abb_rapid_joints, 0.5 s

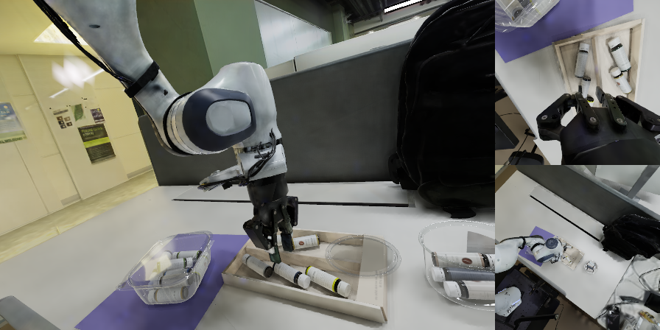R joints 5 30 -17 -127 16 152 79, 512 -135 55, -5 -3 -100, 97 -25 -4, 33. Camera 154 -334 341, 82 52 -24, 48 -85 -22
MoveAbsJ [5.2,30.2,-17.3,-127.3,15.9,152.4,79.0], vmax, fine, tool0;
g_MoveTo 33.1;

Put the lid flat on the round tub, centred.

MoveAbsJ [9.1,36.1,-20.1,-114.1,-0.5,135.5,70.2], vmax, fine, tool0;
g_MoveTo 20.1;
